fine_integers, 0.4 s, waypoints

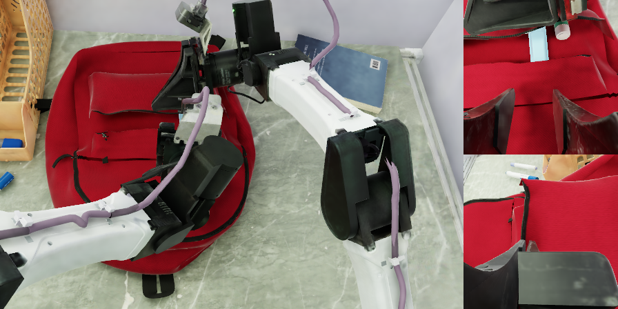R 471 23 136, -15 98 -14, 91 9 -40, 4. L 403 -22 96, 93 -1 -38, -4 -100 -7, 40. Camera 5 -4 760, 50 -12 -86, -5 -99 12
47100,2265,13609,-14043,-10753,-7320,361,40296,-2174,9592,-25745,1097,-17292,4012

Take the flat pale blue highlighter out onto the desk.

47114,2262,13599,-14049,-10753,-7324,0,42739,-2462,10086,-25175,-346,-18260,4118
